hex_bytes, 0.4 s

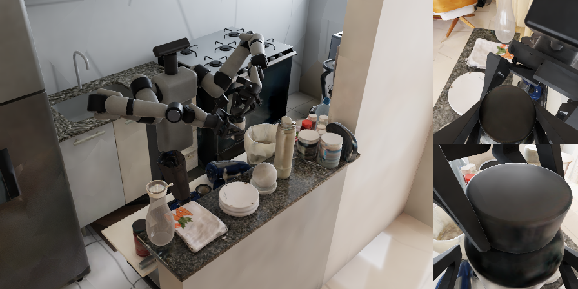R 72 886 1428, 90 34 27, 29 -1 -96, 88. L 78 830 1427, -54 50 -68, -79 -1 62, 45. Camera 1284, 0 56 83, 100 0 0

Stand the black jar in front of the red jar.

8257F88078038057F6A0680480C7FF800800800FFF
